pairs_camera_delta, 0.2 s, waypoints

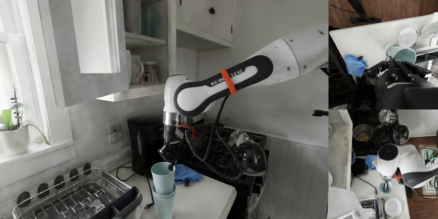R 28 222 616, -6 99 12, -75 4 -66, 3. Camera 566, -2 -97 -22

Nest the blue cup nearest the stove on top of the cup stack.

position x=+3 y=+48 z=+12 rotation rx=+1.1 ry=-1.3 rz=+0.7 grip=-3
